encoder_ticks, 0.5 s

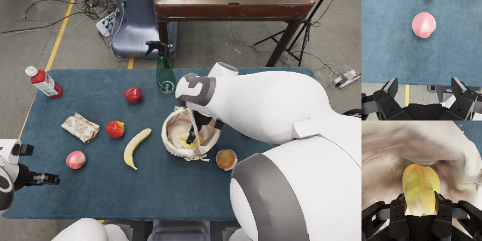R joints 22 18 -5 -131 34 124 57, 398 -45 71, -42 33 -84, -82 26 51, 38. L joints 45 -50 -5 -174 -5 124 -4, 198 423 203, -1 0 -100, 6 -100 0, 85. Camera 138 -35 852, 39 4 -92, 2 -100 -3
2294,2257,1987,561,2431,3453,2692,38,2559,1481,1990,71,1995,3456,1999,85

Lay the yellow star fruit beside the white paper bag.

2287,2241,1992,537,2452,3478,2636,0,2559,1481,1990,71,1995,3456,1999,85
